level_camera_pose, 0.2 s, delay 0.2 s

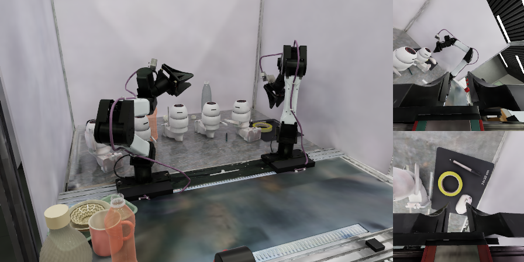R 416 438 1508, -28 88 38, 82 2 57, 43. L -35 234 1157, 69 -31 65, 21 -77 -60, 49. Camera 584, 0 37 93, 100 0 0
R604609627472588538582502557043 L491558539569469565521423440049

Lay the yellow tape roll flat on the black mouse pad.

R604606628470586542583502556044 L491558539569469565521422440050
